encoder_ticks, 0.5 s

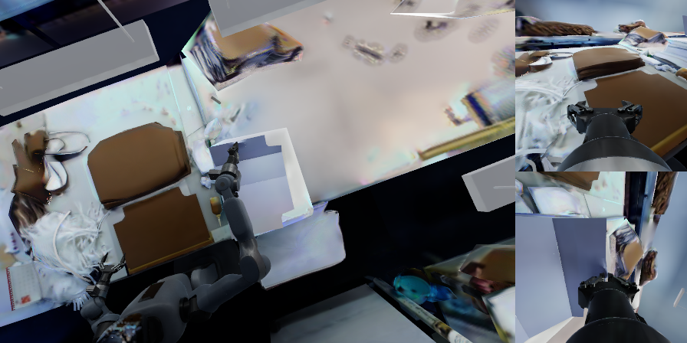R joints -103 -30 66 78 16 -21 -36, 684 -557 360, 70 -30 -64, 67 -4 74, 9. L joints 109 -80 -73 -135 -15 35 45, 301 315 111, 77 -26 -58, -30 -95 4, 103. Camera 403 -595 1596, 9 -2 -100, -27 -96 0
875,1701,2795,2938,2231,1805,1639,9,3286,1143,1223,507,1881,2441,2565,103

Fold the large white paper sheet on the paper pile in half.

1242,2013,2726,3237,1935,1726,1475,0,3286,1143,1223,507,1881,2441,2565,103
